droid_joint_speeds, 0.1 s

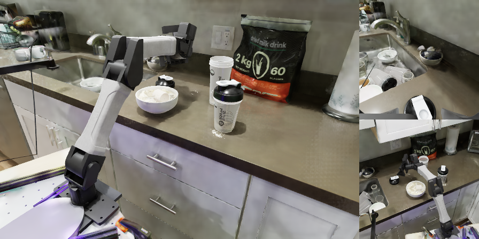R joints 1 131 124 -20 -53 -24, 594 136 130, 52 81 -27, 84 -53 3, 73. Camera -235 -456 427, 73 47 -50, 55 -84 1

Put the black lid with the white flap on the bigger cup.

[0.00, 0.14, 0.23, -0.09, -0.03, -0.04, 0.01]
